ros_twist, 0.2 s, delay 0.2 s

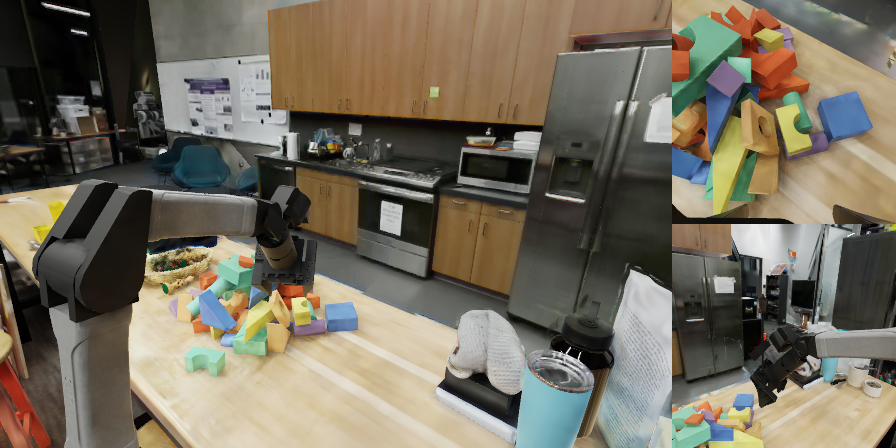R 431 14 165, 63 26 -73, 39 -92 1, 73. Camera -136 -382 556, 85 42 -33, 45 -89 1

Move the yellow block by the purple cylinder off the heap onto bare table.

twist: {linear: {x: 0.058, y: 0.003, z: -0.056}, angular: {x: 0.00, y: 0.05, z: 0.25}}
gripper: {position: 0.073}
